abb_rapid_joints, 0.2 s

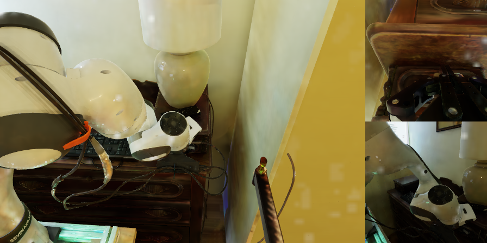R joints 68 -39 -128 -139 -1 176 -70, 419 368 40, -1 52 -85, -100 -4 -1, 0. Camera 479 -302 736, -5 78 -63, 100 7 0
MoveAbsJ [68.0,-38.5,-127.5,-138.8,-0.8,176.3,-70.3], vmax, fine, tool0;
g_MoveTo 0.0;

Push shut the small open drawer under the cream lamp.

MoveAbsJ [70.0,-38.9,-127.7,-137.3,0.2,176.4,-68.2], vmax, fine, tool0;
g_MoveTo 0.2;
